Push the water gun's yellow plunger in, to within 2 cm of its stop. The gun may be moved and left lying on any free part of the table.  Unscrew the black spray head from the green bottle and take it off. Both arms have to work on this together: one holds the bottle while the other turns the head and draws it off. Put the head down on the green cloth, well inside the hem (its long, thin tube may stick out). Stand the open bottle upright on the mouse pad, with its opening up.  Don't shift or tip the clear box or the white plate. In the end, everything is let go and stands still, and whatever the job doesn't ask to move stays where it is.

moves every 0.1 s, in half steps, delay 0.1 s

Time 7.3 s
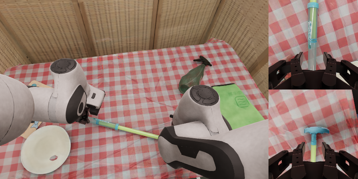C558 R541676303499600500477500403038e561528228 L450676325500600500477500403046e443535240

hold
hold
R498526500 L496526497
R496546499 L494544497
R496544501 L496544499
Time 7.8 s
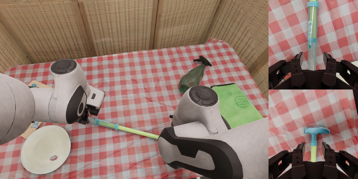C558 R541678303500600500477500403038e561529230 L450679325500600499477499403046e443535241

R497530504 L498530502
R497520504 L498520502
R496528499 L498526500
R498526500 L498524502
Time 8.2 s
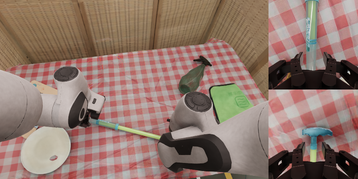C558 R541685303500600500477500403038e560531240 L449686324500600499477499403046e443538247

R502516502 L498514502
R502512502 L498510502
R502514502 L500514502
R500516502 L502518502
